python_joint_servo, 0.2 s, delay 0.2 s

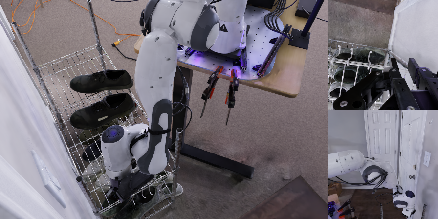R joints -15 81 3 -77 27 167 75, 652 -157 -231, 20 9 -98, 89 -42 14, 22. Camera 947 127 863, -54 -22 -81, -38 93 0
arm.servo_j([-0.261, 1.406, 0.047, -1.343, 0.475, 2.912, 1.301])
arm.gripper.move(0.022)

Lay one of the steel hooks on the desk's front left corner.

arm.servo_j([-0.329, 1.557, 0.106, -1.276, 0.548, 2.955, 1.387])
